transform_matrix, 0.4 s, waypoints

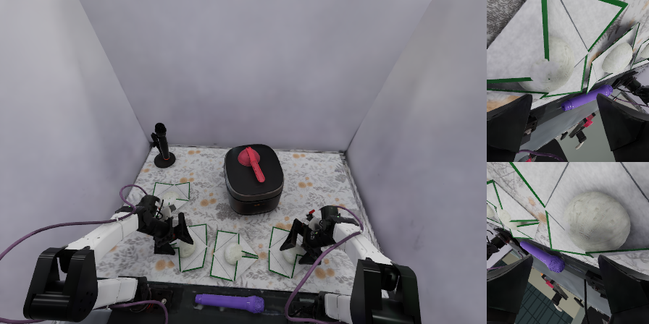R 179 -214 63, 6 57 -82, -27 -78 -57, 91. L 175 206 61, 9 -54 -84, 30 -79 54, 92. Camera -72 -45 850, 66 4 -75, 7 -100 1
right matrix: 0.961 -0.270 0.063 0.179 -0.257 -0.780 0.571 -0.214 -0.105 -0.565 -0.818 0.063; gripper: 0.091
left matrix: 0.950 0.299 0.088 0.175 0.297 -0.786 -0.542 0.206 -0.093 0.542 -0.835 0.061; gripper: 0.092

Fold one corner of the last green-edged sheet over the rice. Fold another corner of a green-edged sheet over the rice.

right matrix: 0.973 -0.226 0.042 0.169 -0.209 -0.792 0.574 -0.226 -0.097 -0.567 -0.818 0.090; gripper: 0.092
left matrix: 0.941 0.315 0.127 0.166 0.333 -0.779 -0.531 0.206 -0.068 0.542 -0.837 0.093
